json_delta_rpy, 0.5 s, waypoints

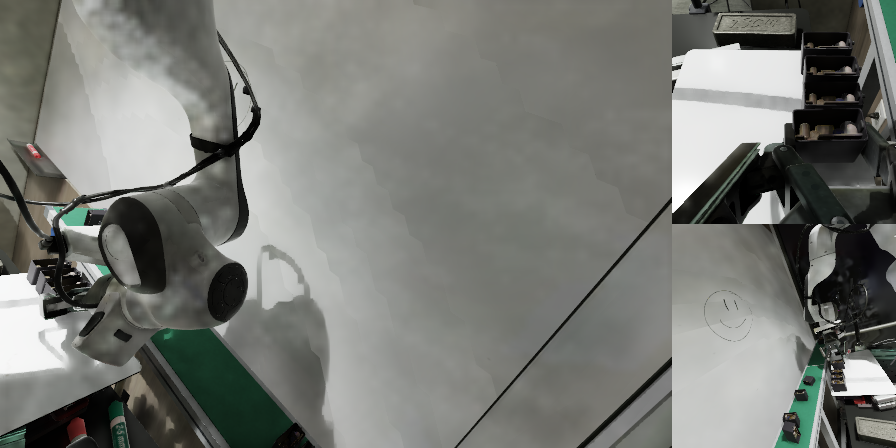R 323 18 100, -3 80 -60, 100 2 -3, 50. Camera 92 -425 511, 91 34 -23, 41 -79 45

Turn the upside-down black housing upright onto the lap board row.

{"arm": {"position": {"x": 10.3, "y": 8.4, "z": -19.0}, "rotation": {"roll": 1.4, "pitch": -0.4, "yaw": -1.0}, "grip": 0.12}}
